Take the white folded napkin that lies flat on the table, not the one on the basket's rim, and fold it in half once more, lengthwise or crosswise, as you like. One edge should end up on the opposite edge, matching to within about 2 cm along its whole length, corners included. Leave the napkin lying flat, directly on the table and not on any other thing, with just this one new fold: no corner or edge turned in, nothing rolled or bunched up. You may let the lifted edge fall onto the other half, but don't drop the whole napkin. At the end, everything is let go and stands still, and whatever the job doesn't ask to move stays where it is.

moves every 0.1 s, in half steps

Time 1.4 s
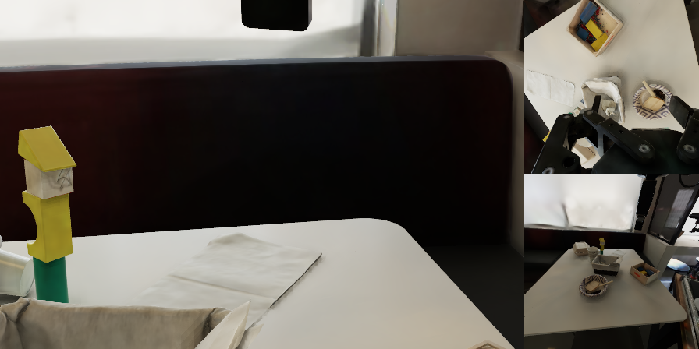C518 R504512326502597523476523406089e619425287

R500508528498502500460
R501514558498504500460
R501522584496504502462
R500526602496504502472
R499528606496504500482
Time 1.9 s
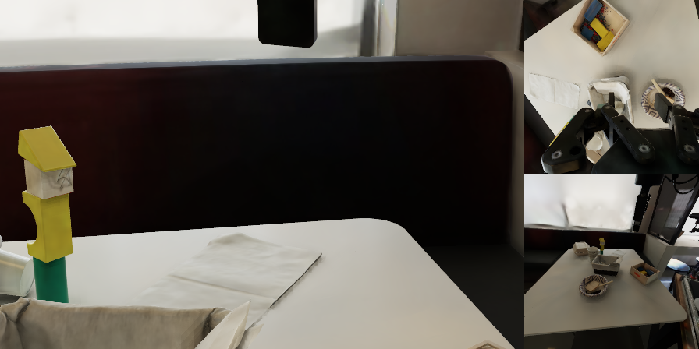C518 R505514337501598521472520406053e616424288

R497528606496502500492
R495528604496502500500
R493526604
R493524604496502500500
R491522606
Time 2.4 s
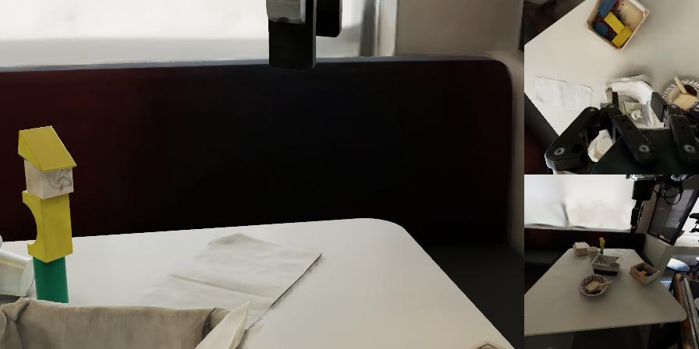C518 R506520354501599517468517407049e610423293

R489522607496502498500
R489522607496502498500
R489524607496502498500
R489526609498502498500
R489528609498502498500
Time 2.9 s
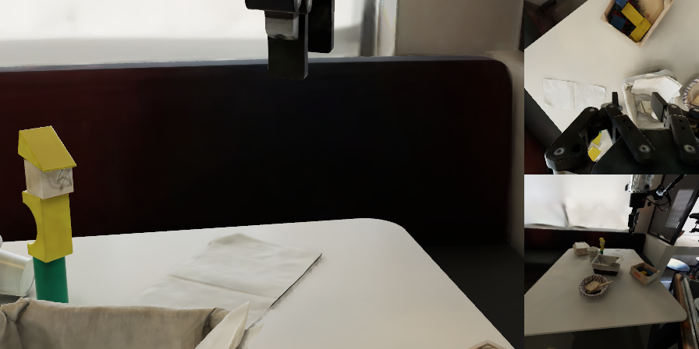C518 R506525372501599514464513407049e601422300

R489528609498502500500
R489530609496502500500
R489530609496502500500
R489530607496502500500
R485532607494504500500
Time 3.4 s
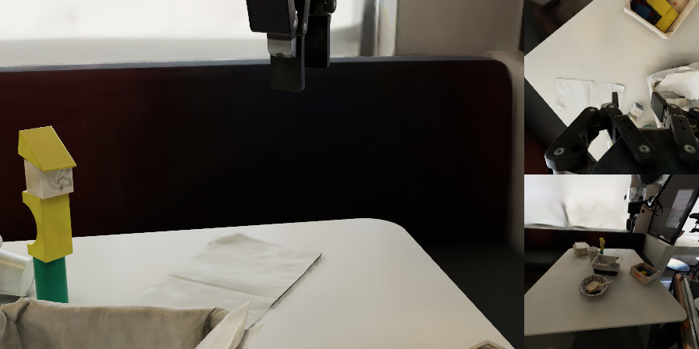C518 R507531390502599512462512408049e591422310

R483534605494504501500
R483536603492504501500
R483538603492504501500
R483538605492504501500
R483538605494504503500
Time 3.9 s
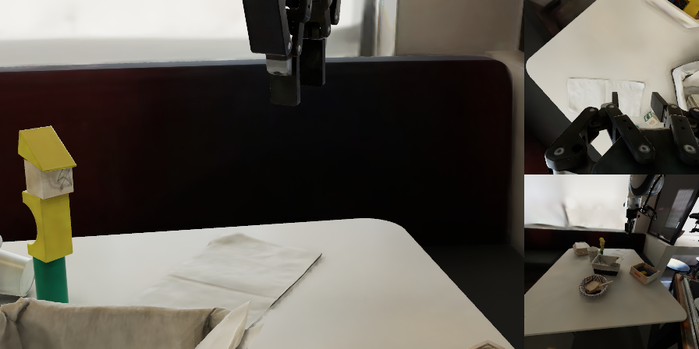C518 R507538407502600509458509410049e581426320

R483540605494502503500
R483542605494502503500
R483544605494504503500
R483546605494504503500
R483548603494504501500
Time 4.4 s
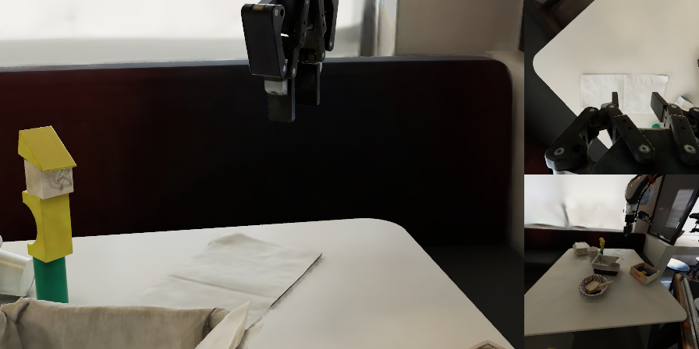C518 R507546423501600506455506411049e573432332

R484550601494504501500
R484552599492504501500
R486554597492502501500
R488556593492502501500
R489560589490502501500
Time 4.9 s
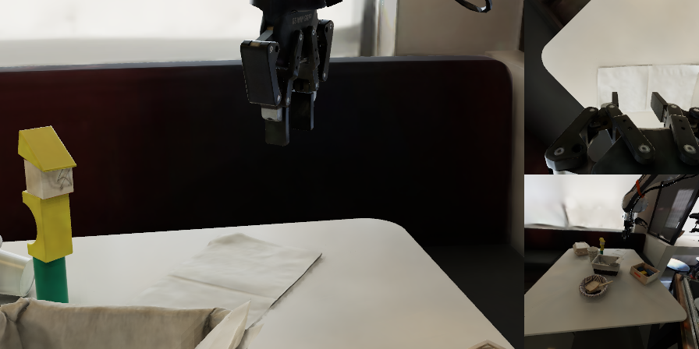C518 R507556440501600504451504413049e565443344

R489562587490504501500
R487568581492502501500
R486572575492500501500
R484572567494498501500
R484554549494498501500
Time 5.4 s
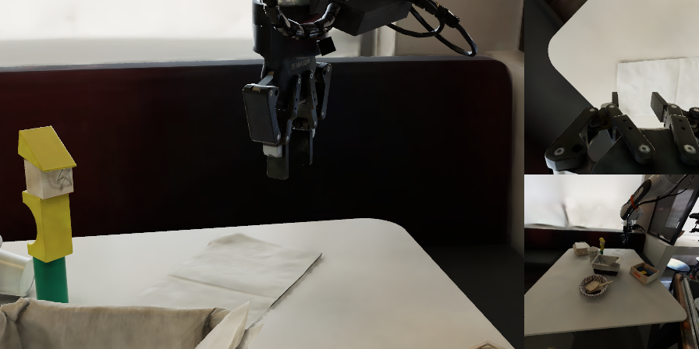C518 R508569452501600502450503414049e561455354

R485548537494498501500
R484540527494498501500
R486536521494498503500
R487532517494498503500
R489528515496498504500
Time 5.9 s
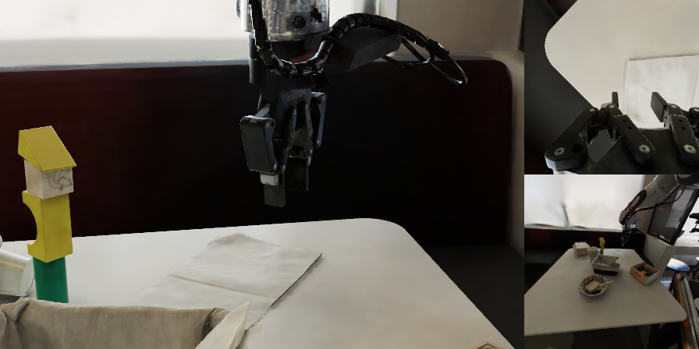C518 R507577456502600502450502414049e559462359

R489522513
R489518513
R489518513
R489518515
R489518515
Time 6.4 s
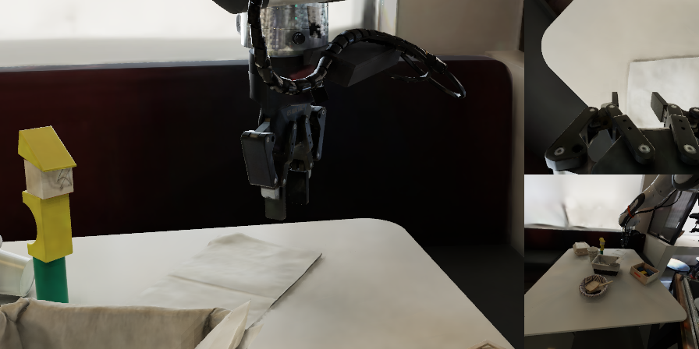C518 R507581457502600501450502414049e558465360

R487512513
R487508513
R487502513
R487500511
R487500511
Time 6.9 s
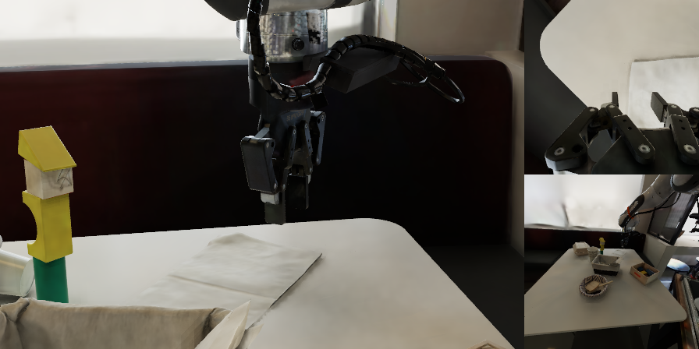C518 R507582457502600501450502414049e558466361

R487500511
R491500509
R496502506
hold
hold
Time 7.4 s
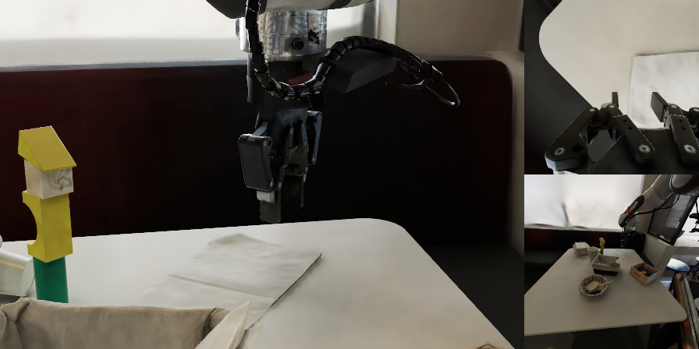C518 R506582459500600501450500413049e558468362

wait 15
R498502500
R496508498
R496512498
R494518498
R492522497
R492526497
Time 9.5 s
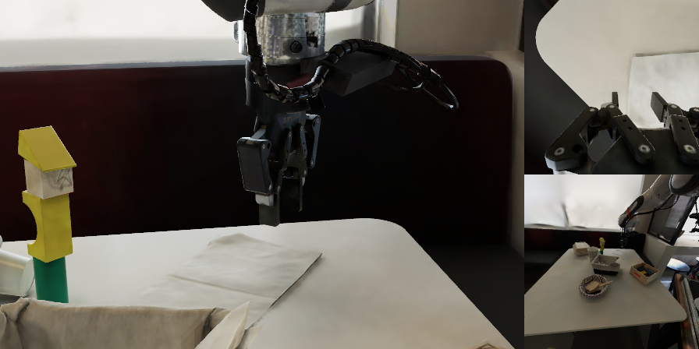C518 R505583458500600500451500413049e558468362

R490528499
R488528501
R488528503
R488528505
R487530509
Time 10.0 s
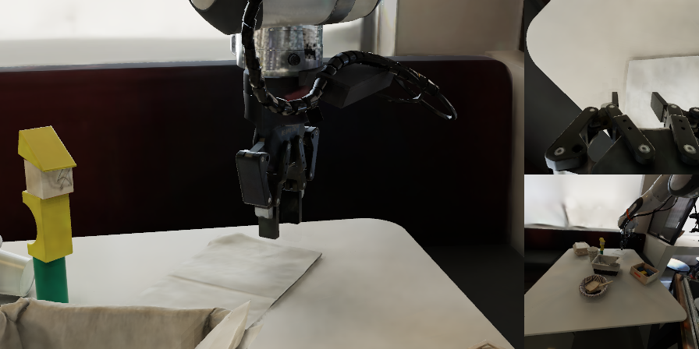C518 R505586456501600498451499413049e557469362

R487528511
R487530513
R487530515504504502500
R487530515506504502500
R487532515506504502500
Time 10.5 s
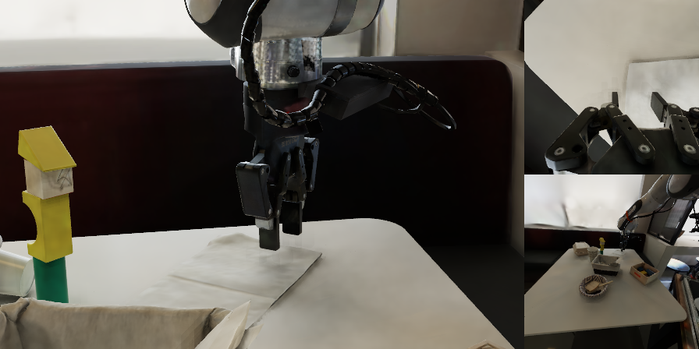C518 R505589455501600497451498413049e557471363

R487532517506504502500
R487532517506504502500
R485532517506504504500
R485532517506504504500
R487532517506504504500
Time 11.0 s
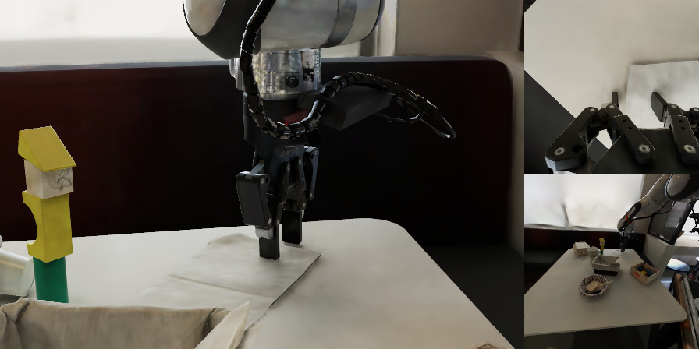C518 R505592455502600497451498413049e556473364

R487538517506504504500
R500500500500500500500
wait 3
R500500500500500500460
R500500500500500500460
R500502500500500500460
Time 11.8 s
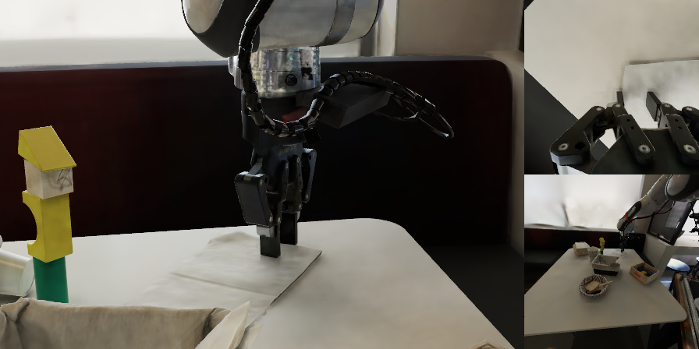C518 R505591455501600497451498413032e556473364

R504504500500500500464
R504506500500500500474
R502508498500500500484
R500508496500500498492
R500506498500498498492
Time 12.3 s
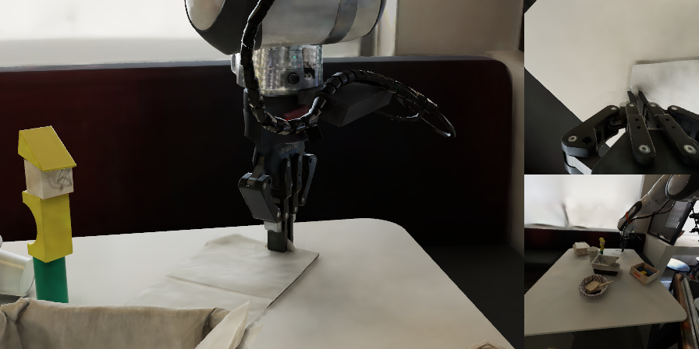C518 R505591456501600497451498413009e557472364

R500506498500500498492
R500506498
R502506498
R502506498
R502506498
R502506498
R502506498
R502506498
R502506498
R502506498
R502506498
R502506498
R502506498
R500484496
R499464494
R495432486500500500492
R490400477
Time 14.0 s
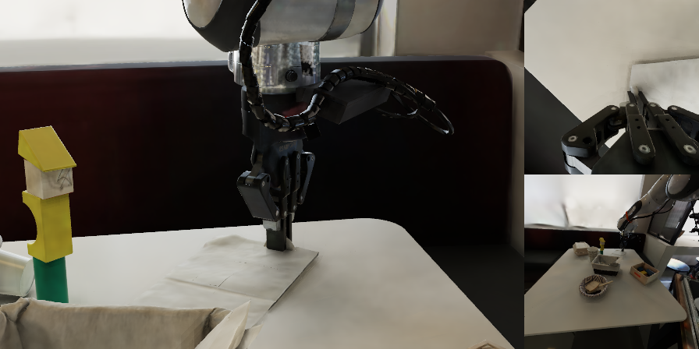C518 R505589455501600497452498413009e557471363

R483372462502498500492
R480356446502496500492
R474360426500496500492
R471370409500494500492
R470400401500494498492
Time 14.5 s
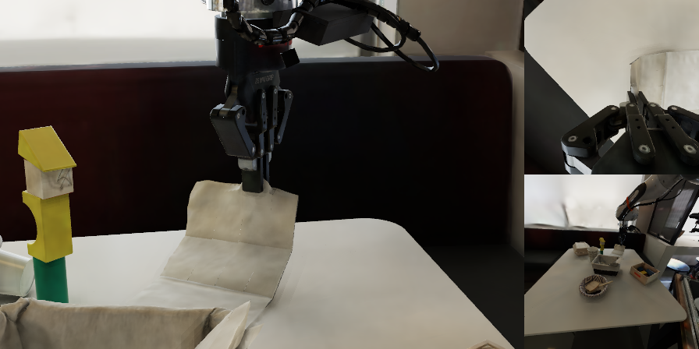C518 R498569446501600497455498411009e558459355

R472424399502494498492
R479446410
R481468414502496500492
R479484416502494502492
R476492424504494502492
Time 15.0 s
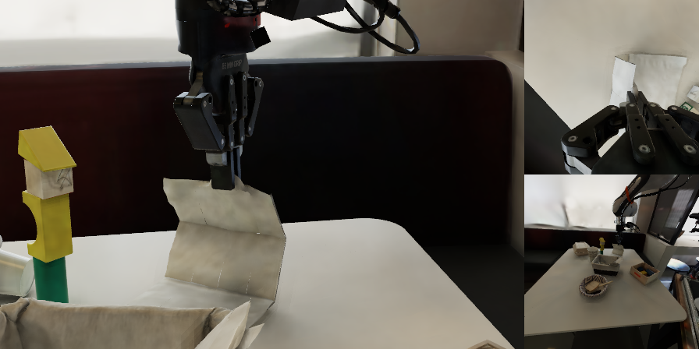C518 R491565429504600495459497409009e558450347

R472508427506496504492
R472520431508496505492
R471530433508496505492
R475540442506498504492
R476548450506500504492
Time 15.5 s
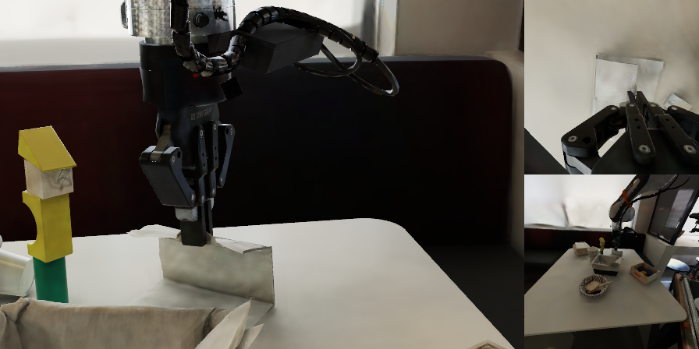C518 R486573414504600494463496407009e556449343

R479550462508502505492
R484534481508502505492
R487532491508502505492
R486528499506504504492
R488526503506504504492
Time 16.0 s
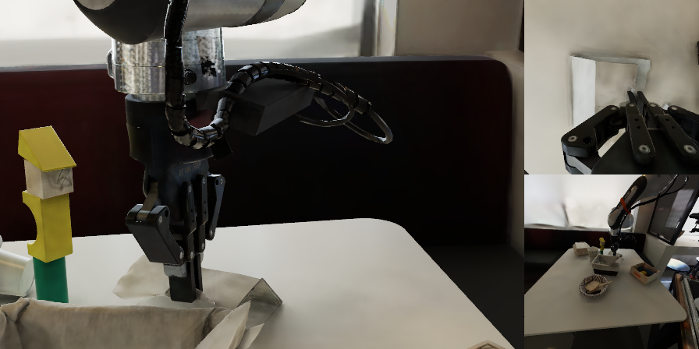C518 R484582408504600494463496407009e553450343

R486524503506502504492
R486520505507502507492
R485512507507502507492
R487506509508502505492
R489504509506504504492
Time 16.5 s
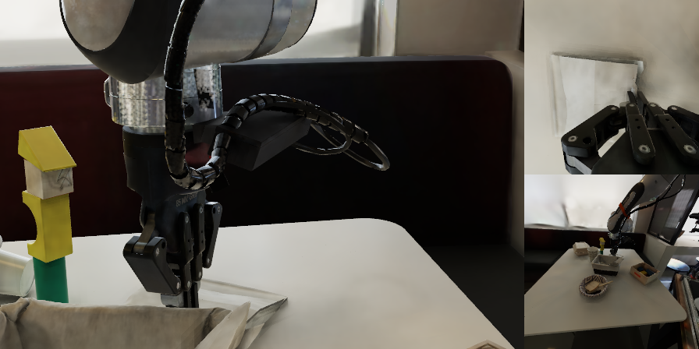C518 R483588406504600495463496407009e551453344

R489504509506504504492
R487506511506502504492
R487506511508502505492
R487502513507502507492
R487496513507502507492
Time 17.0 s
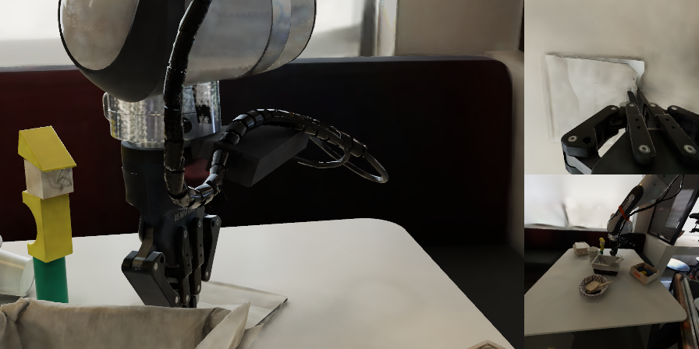C518 R483590405504600495463497407009e550454344

R489492513506502504492
R491492513506502504492
R491492513506502504492
R491492513506502504492
R493492511506502504492
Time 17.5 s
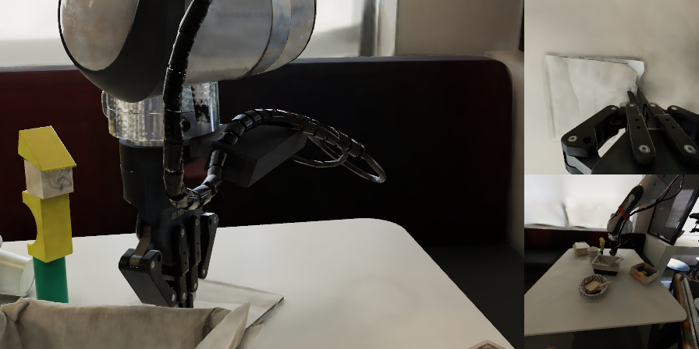C518 R482590406503600496463497407009e550454344

R497494508
R500494504
R502496502
R504496500
R504496500
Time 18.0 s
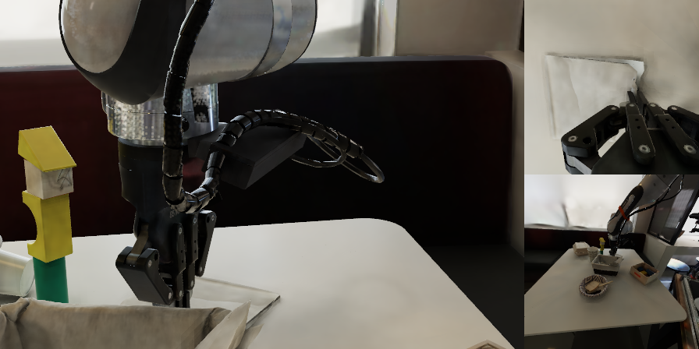C518 R481590407502600498462498407009e550454344

R504496498
R502494498
R502494498
R502494498
R502496498
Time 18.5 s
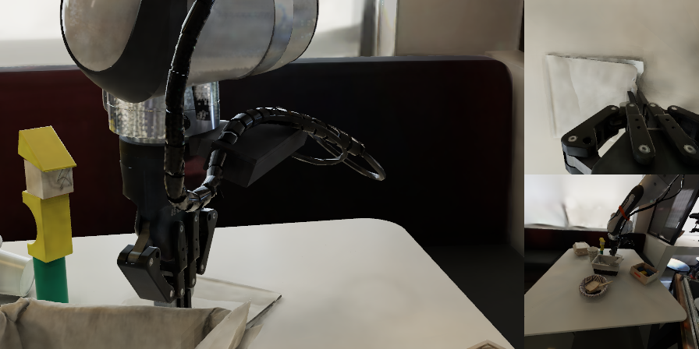C518 R482589407502600498462499407009e550454344

hold
hold
hold
hold
hold
R498502500498500500516
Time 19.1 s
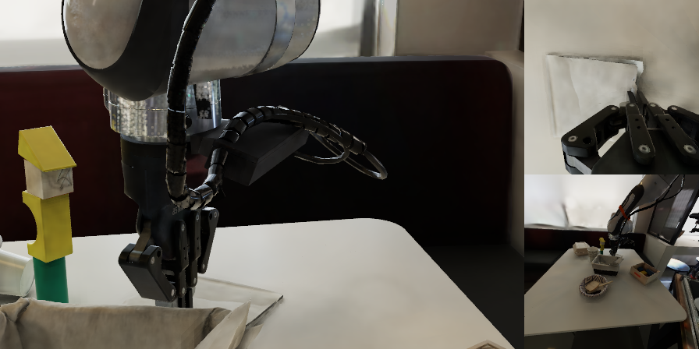C518 R482589407502600498462499407009e551453344

R498502500498500500516
R498502500498500500516
R498502500498500500507
hold
hold
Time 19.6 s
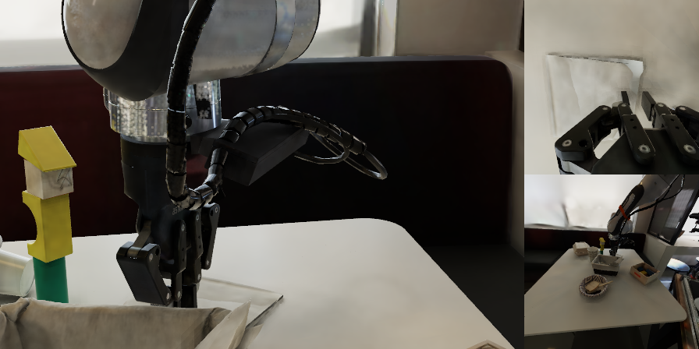C518 R482589407502600498462499407025e551453344

hold
hold
hold
hold
hold
